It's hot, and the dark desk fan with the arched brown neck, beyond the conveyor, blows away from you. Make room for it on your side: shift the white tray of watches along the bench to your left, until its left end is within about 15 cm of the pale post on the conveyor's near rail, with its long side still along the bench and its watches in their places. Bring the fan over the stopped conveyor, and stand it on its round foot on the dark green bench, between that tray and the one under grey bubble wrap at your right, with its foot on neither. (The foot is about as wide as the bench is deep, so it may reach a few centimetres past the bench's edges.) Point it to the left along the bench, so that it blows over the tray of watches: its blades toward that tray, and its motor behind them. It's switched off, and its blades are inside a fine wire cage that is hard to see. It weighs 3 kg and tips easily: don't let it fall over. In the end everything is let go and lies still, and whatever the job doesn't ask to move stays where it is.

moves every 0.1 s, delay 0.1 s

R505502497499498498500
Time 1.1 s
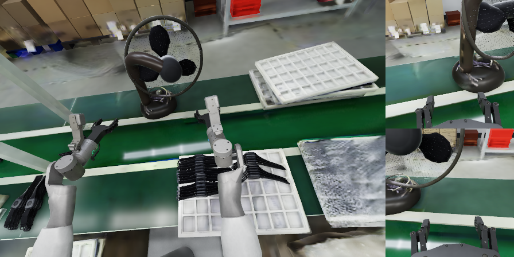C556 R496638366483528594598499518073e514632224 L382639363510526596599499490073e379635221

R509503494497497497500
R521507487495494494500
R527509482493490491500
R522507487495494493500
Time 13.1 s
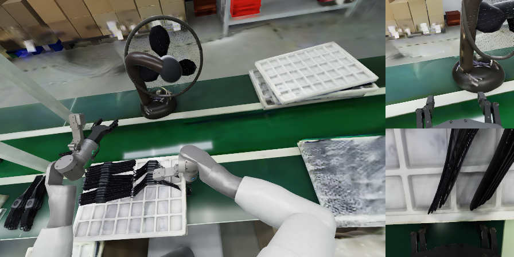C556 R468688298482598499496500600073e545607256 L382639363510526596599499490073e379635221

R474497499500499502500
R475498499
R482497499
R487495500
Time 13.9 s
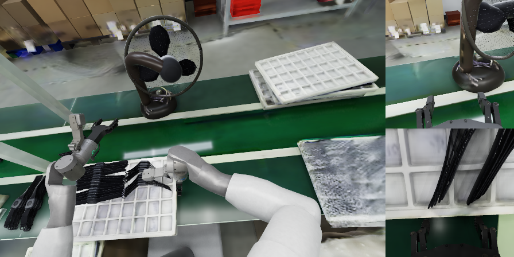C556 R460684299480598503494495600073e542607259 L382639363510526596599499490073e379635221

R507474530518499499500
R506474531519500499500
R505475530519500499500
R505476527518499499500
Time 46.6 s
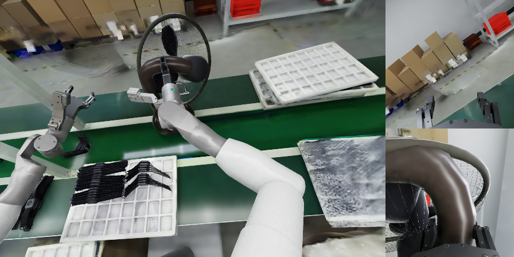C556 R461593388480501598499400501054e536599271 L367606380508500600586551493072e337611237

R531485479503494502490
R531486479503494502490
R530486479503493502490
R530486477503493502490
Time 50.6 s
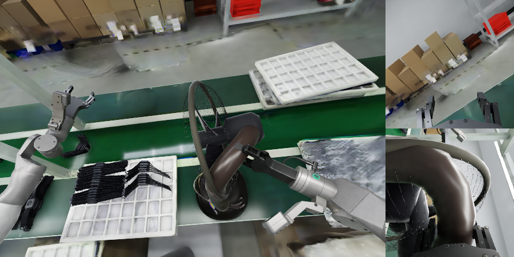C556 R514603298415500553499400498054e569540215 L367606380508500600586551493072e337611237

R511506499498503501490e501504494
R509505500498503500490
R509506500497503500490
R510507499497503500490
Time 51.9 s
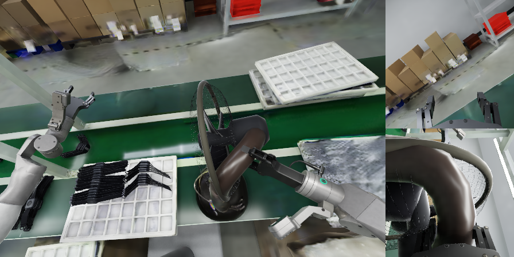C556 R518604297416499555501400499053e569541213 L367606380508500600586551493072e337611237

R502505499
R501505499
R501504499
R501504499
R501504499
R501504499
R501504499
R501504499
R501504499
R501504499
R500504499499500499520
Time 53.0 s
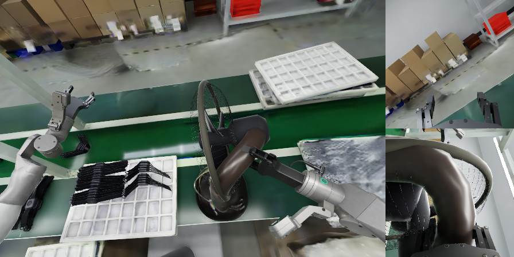C556 R518604297417499555501400499053e569541214 L367606380508500600586551493072e337611237

R500504499499500499520
R500504499500500498517
R500503499
hold
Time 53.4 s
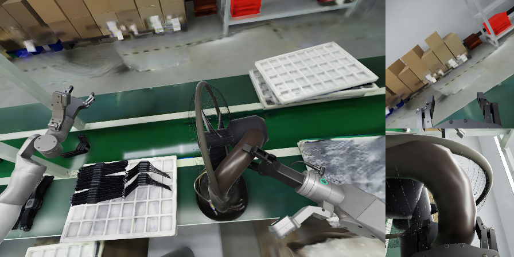C556 R518605297417499556501400500071e569541214 L367606380508500600586551493072e337611237

hold
hold
R502499499
R503498498
R509497494
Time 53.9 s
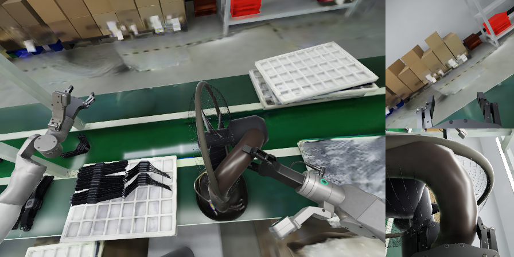C556 R519605297417500555500400500071e569540213 L367606380508500600586551493072e337611237

R514498491
R522500486
R526500483e499502488
R518501489e499505487
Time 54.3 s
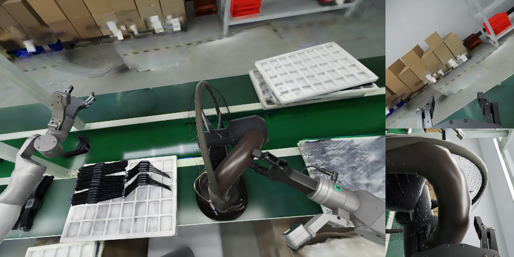C556 R525605292416500555500400500071e569539212 L367606380508500600586551493072e337611237

R515497494
R515497492
R517499491
R514497494
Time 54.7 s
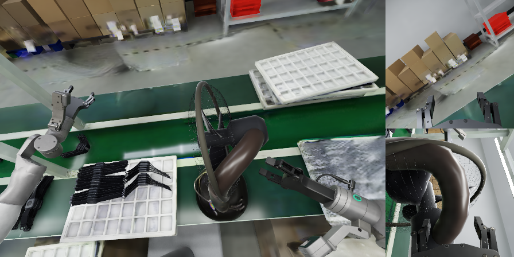C556 R531605287416501555499400501071e568542207 L367606380508500600586551493072e337611237

R511496496
R507496499
R506496499
R506497498
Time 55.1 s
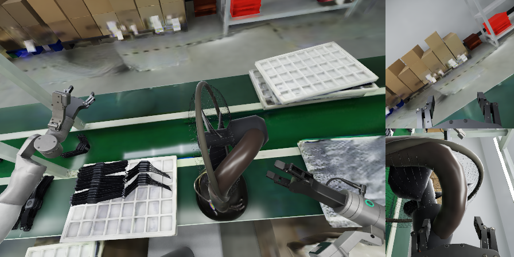C556 R535605285417501555499400500071e568547200 L367606380508500600586551493072e337611237

R507497497
R507497497
R507497498
R504497500
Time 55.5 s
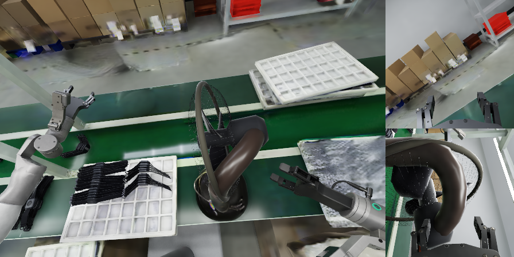C556 R537605284417501555499400501071e567551196 L367606380508500600586551493072e337611237

R502497501
hold
hold
hold
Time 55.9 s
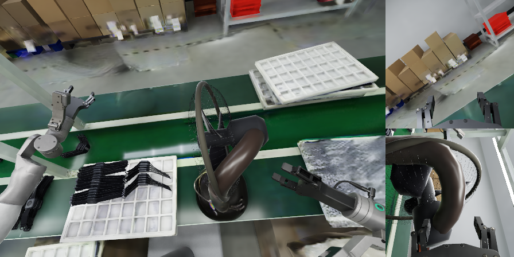C556 R538605284417500555499400500071e567553194 L367606380508500600586551493072e337611237

hold
hold
hold
hold
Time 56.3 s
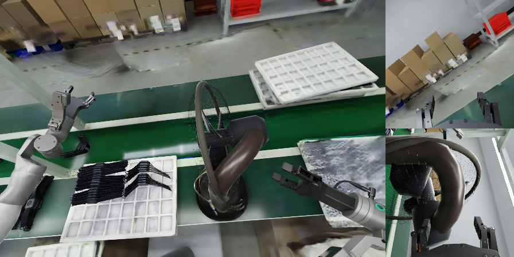C556 R538604284417500555500400500071e567553194 L367606380508500600586551493072e337611237

hold
hold
hold
hold
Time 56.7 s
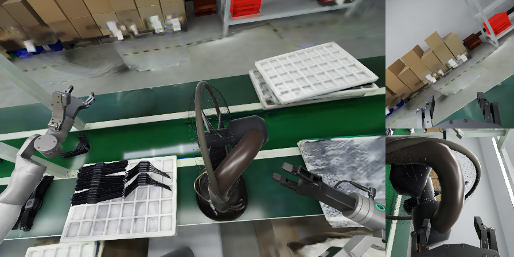C556 R538604284417500555500400500071e567553194 L367606380508500600586551493072e337611237

hold
hold
hold
hold
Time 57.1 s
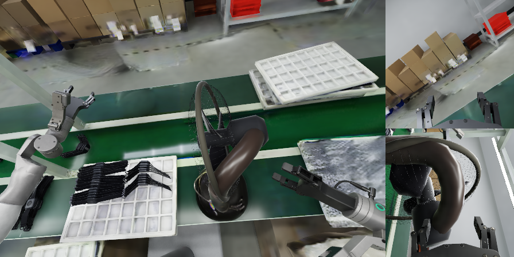C556 R538604284417500555500400500071e567553194 L367606380508500600586551493072e337611237

done
